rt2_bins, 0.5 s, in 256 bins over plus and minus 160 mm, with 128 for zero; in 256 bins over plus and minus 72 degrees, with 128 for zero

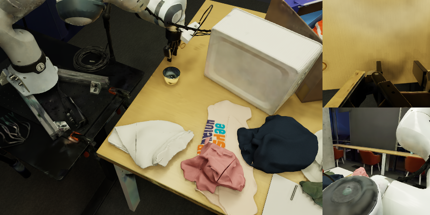R 398 465 16, 0 -2 -100, -1 -100 2, 50. Camera 798 -373 794, -30 54 -79, 87 49 0

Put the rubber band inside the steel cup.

0 130 129 129 129 128 127 106
